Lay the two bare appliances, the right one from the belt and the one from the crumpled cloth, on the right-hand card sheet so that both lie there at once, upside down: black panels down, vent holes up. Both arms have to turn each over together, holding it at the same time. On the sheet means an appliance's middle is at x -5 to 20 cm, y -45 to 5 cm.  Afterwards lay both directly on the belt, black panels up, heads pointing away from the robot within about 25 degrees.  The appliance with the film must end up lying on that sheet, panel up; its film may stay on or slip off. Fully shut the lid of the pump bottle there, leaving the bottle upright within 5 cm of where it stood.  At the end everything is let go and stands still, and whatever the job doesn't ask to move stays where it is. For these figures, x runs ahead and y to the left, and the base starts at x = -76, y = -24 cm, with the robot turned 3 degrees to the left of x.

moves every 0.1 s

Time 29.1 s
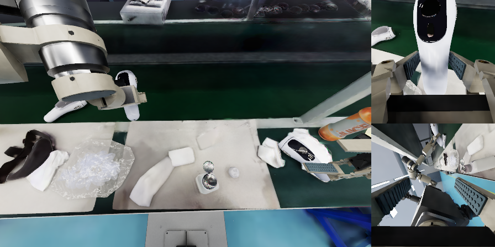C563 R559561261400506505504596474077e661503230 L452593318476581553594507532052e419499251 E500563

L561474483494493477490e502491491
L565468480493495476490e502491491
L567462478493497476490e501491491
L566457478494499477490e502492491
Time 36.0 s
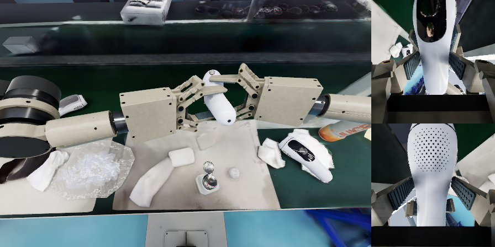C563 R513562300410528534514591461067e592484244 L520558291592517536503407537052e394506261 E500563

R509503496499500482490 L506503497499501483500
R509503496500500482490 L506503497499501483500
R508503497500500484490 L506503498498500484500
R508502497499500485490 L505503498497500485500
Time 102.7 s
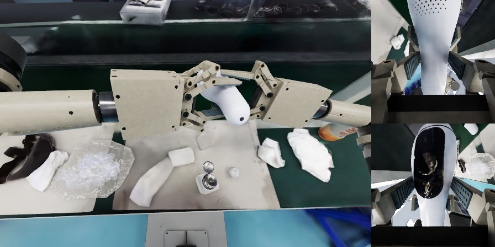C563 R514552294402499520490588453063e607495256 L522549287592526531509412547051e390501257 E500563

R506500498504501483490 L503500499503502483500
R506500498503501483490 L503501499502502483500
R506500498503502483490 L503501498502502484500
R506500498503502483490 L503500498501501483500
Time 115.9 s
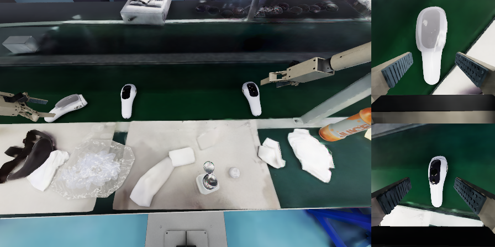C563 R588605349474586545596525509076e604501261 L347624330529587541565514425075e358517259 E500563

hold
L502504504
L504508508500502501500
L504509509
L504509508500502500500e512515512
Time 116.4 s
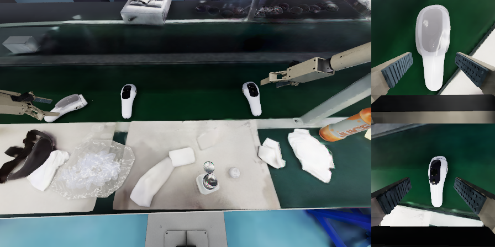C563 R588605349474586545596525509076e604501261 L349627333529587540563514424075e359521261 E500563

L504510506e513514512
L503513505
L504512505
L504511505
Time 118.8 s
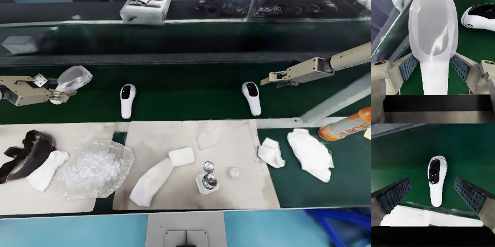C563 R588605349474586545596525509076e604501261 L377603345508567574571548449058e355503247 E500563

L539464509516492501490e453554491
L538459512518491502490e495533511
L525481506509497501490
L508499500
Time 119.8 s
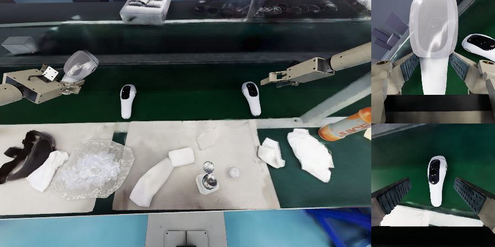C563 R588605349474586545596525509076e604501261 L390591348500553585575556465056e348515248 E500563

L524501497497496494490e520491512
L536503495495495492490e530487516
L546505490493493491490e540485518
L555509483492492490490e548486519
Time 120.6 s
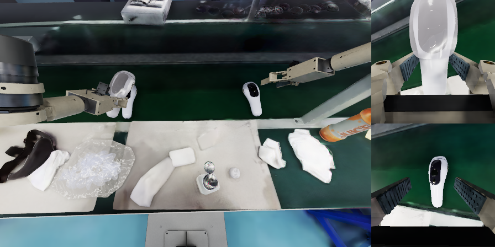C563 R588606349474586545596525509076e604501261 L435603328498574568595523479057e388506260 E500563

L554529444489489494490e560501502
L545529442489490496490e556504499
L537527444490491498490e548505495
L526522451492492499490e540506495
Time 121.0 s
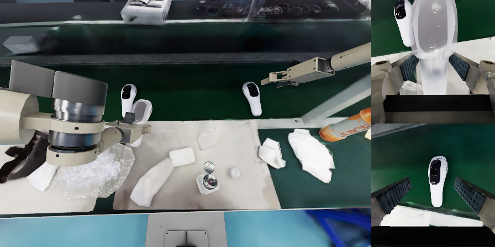C563 R588606349474586545596525509076e604501261 L454616303492584554599514492057e410507260 E500563

L518517461494495500490e527505495
L509509478497497500490e516503497
L503503493e505501498
hold
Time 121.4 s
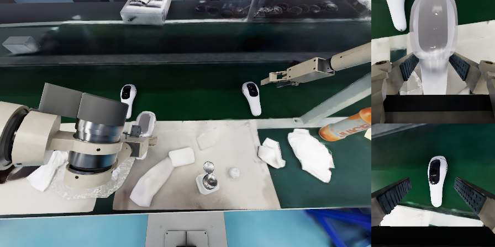C563 R588606349474586545596525509076e604501261 L457619294491586550599514495057e417509259 E500563

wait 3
L501506501499501498490
L501512501499501496490
L500513501499500496490
L500512501499500496490
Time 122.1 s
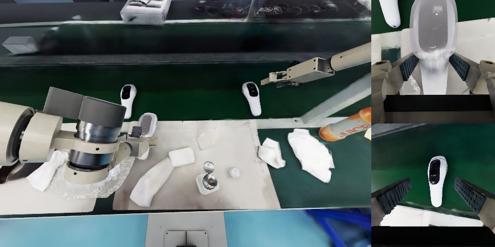C563 R588605349474586545596525509076e604501261 L458624295496587549600508494057e415511261 E500563

L499509500
L499507500
L500504500500500500519
L500501500500500500519
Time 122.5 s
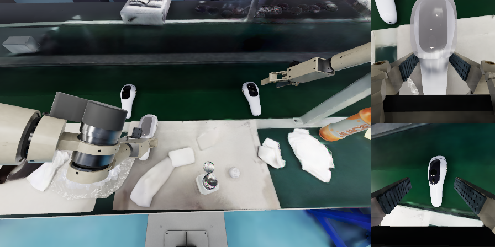C563 R588605349474586545596525509076e604501261 L457627295497587549600507494064e415512261 E500563

L500500500500500500516
hold
hold
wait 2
L500494496
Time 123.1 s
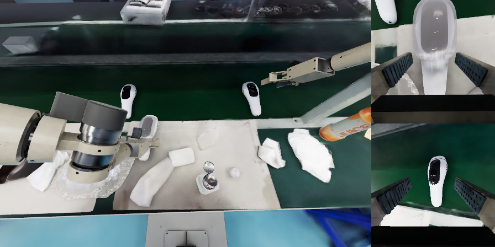C563 R588605349474586545596525509076e604501261 L457626295497587549600507494075e414511261 E500563

L500489493
L501481490
L501474487
L499470511504506494500
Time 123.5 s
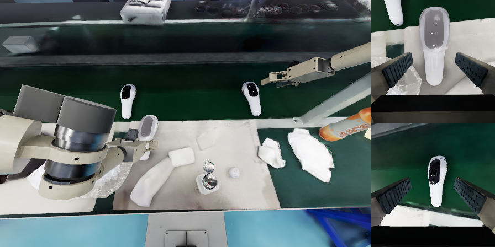C563 R588605349474586545596525509076e604501261 L458617292500587550600505492075e410506259 E500563

L497468535507510489500
L494468539508510489500
L494468539508510488500
L494467539507510488500
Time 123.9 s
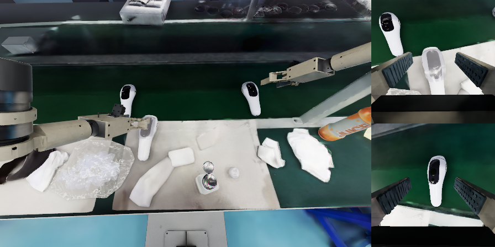C563 R588606349474586545596525509076e604501261 L456603309524578558596489475075e385504258 E500563

L494467539508510488500
L493468540508510488500e444520494
L493468540507510488500e450523493
L495483522504505493500
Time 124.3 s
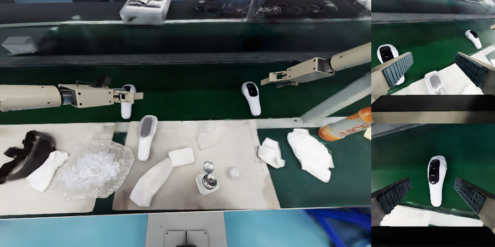C563 R588605349474586545596525509076e604501261 L454589325546565560588477458075e364511256 E500563

L496497505
hold
hold
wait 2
L505499500501501500500e503499501
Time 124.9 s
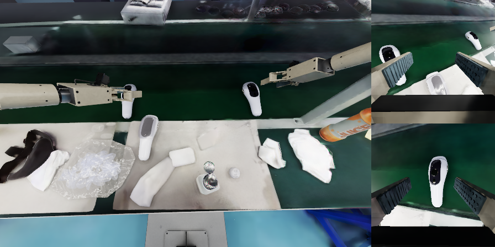C563 R588605349474586545596525509076e604501261 L454589326546565561588477458075e363511256 E500563

L518496498505507500500e508498503
L535493494509515500500e514497505
L549494485512521500500e520497507
L558497472513527500500e525497508
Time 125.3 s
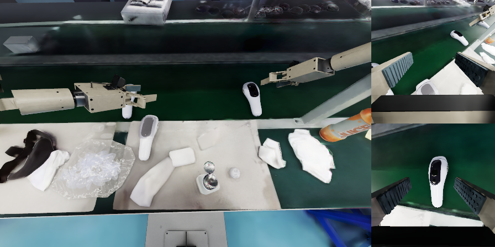C563 R588605349474586545596525509076e604501261 L473586321563555555572485433075e370510258 E500563

L562502455511532501500e528497508
L558509441510535502500e530498508
L549517429508536503500e531499507
L536524422505536504500e529500506
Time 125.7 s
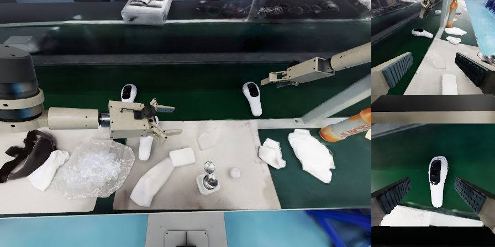C563 R588605349474586545596525509076e604501261 L497591292583552521525498403075e383509262 E500563

L521526424502533505500e527501504
L508525434501528506500e522501503
L500520449501521505500e517501502
L498512471500512503500e510500501
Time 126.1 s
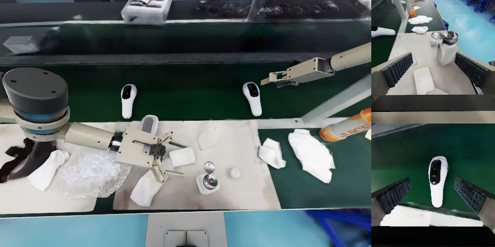C563 R588605349474586545596525509076e604501261 L501600266581558489487500401075e392509263 E500563

L499504491500504501500e504500500
hold
hold
hold
hold
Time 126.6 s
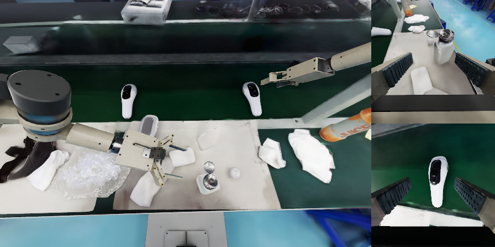C563 R588605349474586545596525509076e604501261 L500601265580558488485500401075e393510263 E500563

L505503500500500500460
L510506500500499500460
L512507499499499500460
L512507499499500500460
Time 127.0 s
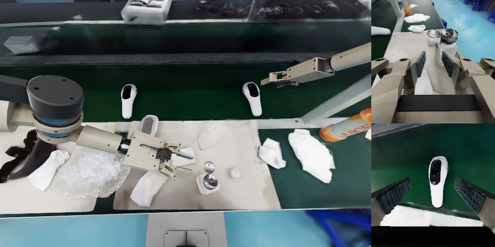C563 R588605349474586545596525509076e604501261 L505604265581558488486500401025e396512264 E500563

L511507500500499500468
L511507500500499500483
L509506499
L510503500
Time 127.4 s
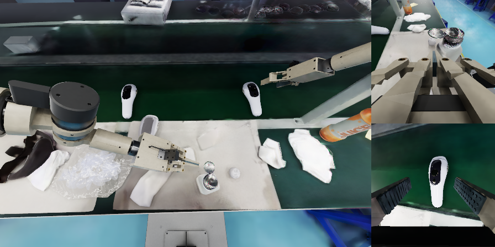C563 R588605349474586545596525509076e604501261 L509606265581558489487500401000e400515265 E500563

L513502500
L514502500
L514502500
L513502500
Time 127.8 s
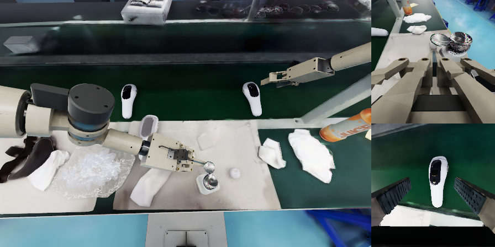C563 R588605349474586545596525509076e604501261 L515607266581558489487500401000e406515265 E500563

L507501500
L503492499
L503485498
L503483497
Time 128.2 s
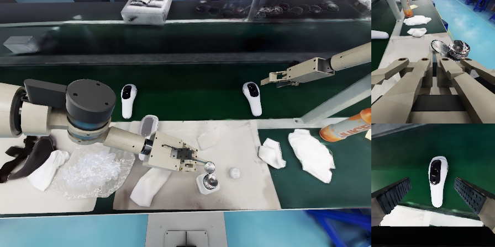C563 R588605349474586545596525509076e604501261 L517603265581558489487500401000e408512263 E500563

L503483496
L503483493
L503483490
L502488489
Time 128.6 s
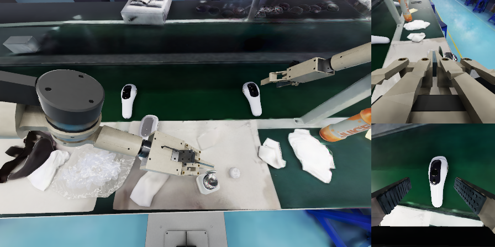C563 R588605349474586545596525509076e604501261 L518596262581558489487500401000e408506260 E500563

L501494490
L501496491
L501497494
L501499495
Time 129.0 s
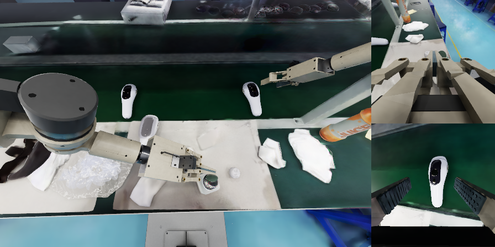C563 R588605349474586545596525509076e604501261 L519595258581558489487500401000e408504259 E500563

L500500493
L500500493
L501500494
L501500494
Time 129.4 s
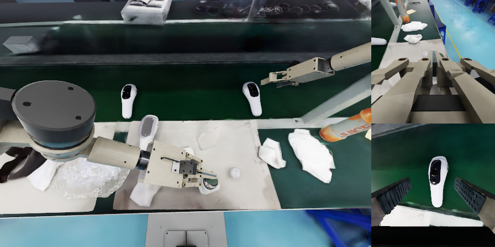C563 R588605349474586545596525509076e604501261 L519595256581558489487500401000e408504259 E500563

L500500495
L500501496
L500502496
L500502496
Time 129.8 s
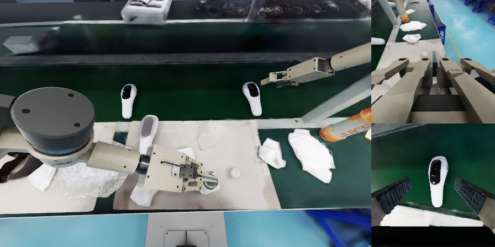C563 R588605349474586545596525509076e604501261 L519595254581558489487500401000e408505259 E500563

L501502497
L501502498
L500502498
L500501497
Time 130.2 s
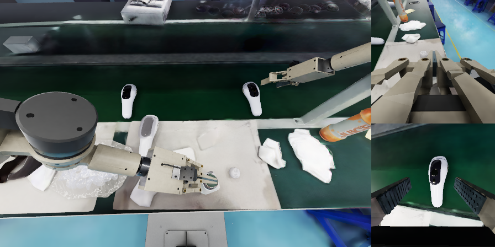C563 R588605349474586545596525509076e604501261 L519596253581558489487500401000e408506259 E500563

L500501498
hold
L500502500
L500502500
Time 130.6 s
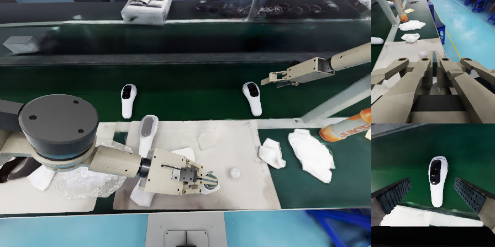C563 R588605349474586545596525509076e604501261 L519597253581558489487500401000e408506260 E500563

L500502500
L500502500
L500502500
L500502500
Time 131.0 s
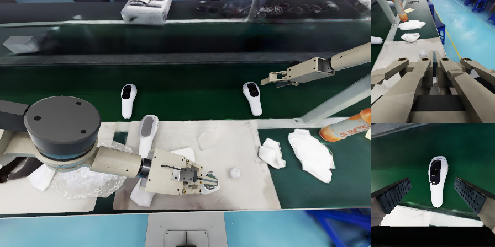C563 R588605349474586545596525509076e604501261 L519598253581558489487500401000e408507260 E500563

L500502500
L500502500
hold
hold
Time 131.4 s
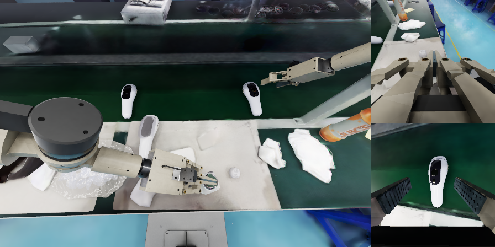C563 R588605349474586545596525509076e604501261 L519598253581558489487500401000e408507260 E500563

hold
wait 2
L495482499
L491464499
L479460503501499499540
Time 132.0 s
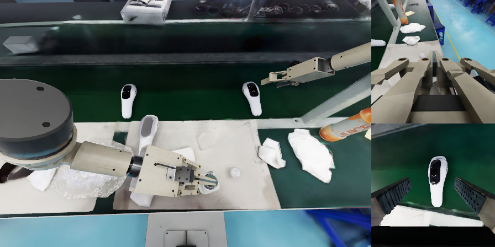C563 R588605349474586545596525509076e604501261 L515588252581558489487500401004e405499255 E500563

L468461506501499499540
L482477504500500500540
L497495502501500500540
L500500500500500500533
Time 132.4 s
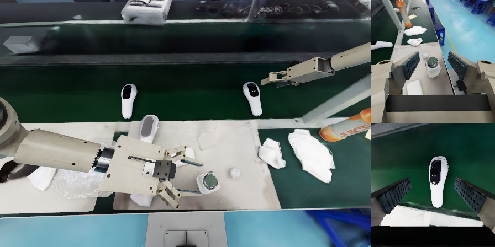C563 R588605349474586545596525509076e604501261 L509581253581558490487500401061e398492250 E500563

L500500499500500500521
L500500500500500500507
hold
hold
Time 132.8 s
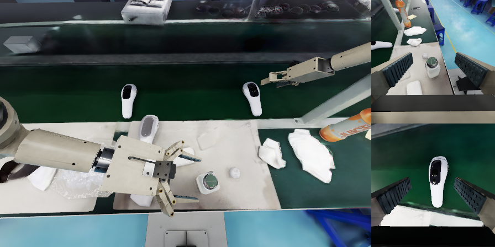C563 R588605349474586545596525509076e604501261 L509581253581558489487500401074e398492250 E500563

hold
hold
hold
hold
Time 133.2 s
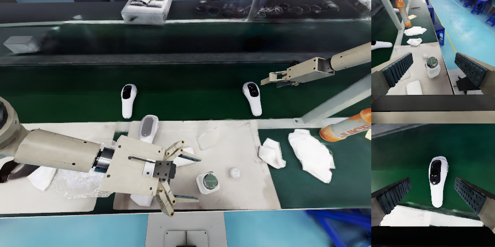C563 R588605349474586545596525509076e604501261 L509581253581558489487500401074e398492250 E500563

hold
hold
hold
hold
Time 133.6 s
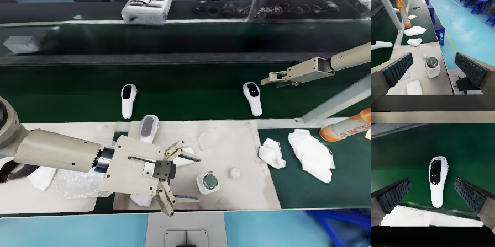C563 R588605349474586545596525509076e604501261 L509581253581558489487500401074e398492250 E500563

hold
hold
hold
hold
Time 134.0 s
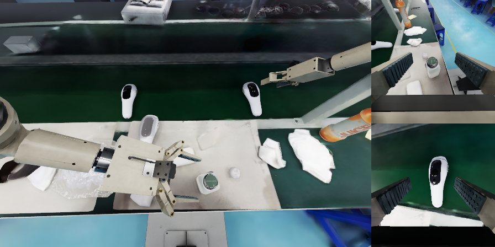C563 R588605349474586545596525509076e604501261 L509581253581558489487500401074e398492250 E500563

done
